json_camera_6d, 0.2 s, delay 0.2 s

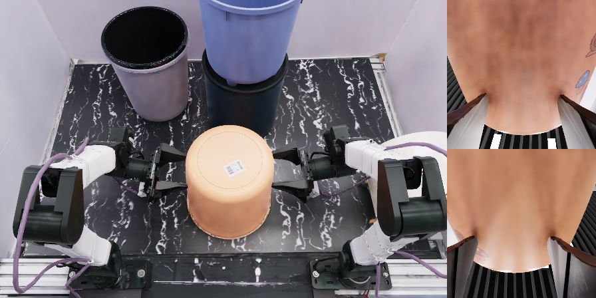R 130 55 884, -96 20 18, 8 86 -50, 76. L -101 59 888, 96 20 22, 6 -86 51, 76. Camera 958, 0 -51 -86
{"right": {"position": [0.130, 0.055, 0.884], "rotation": [0.258, 0.469, 0.845, 0.083, 0.860, -0.503], "gripper": 0.076}, "left": {"position": [-0.101, 0.059, 0.888], "rotation": [-0.287, 0.476, 0.831, 0.062, -0.857, 0.512], "gripper": 0.076}}

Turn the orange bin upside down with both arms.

{"right": {"position": [0.127, 0.068, 0.907], "rotation": [0.325, 0.454, 0.830, 0.107, 0.854, -0.509], "gripper": 0.073}, "left": {"position": [-0.100, 0.069, 0.905], "rotation": [-0.325, 0.467, 0.823, 0.079, -0.853, 0.515], "gripper": 0.073}}
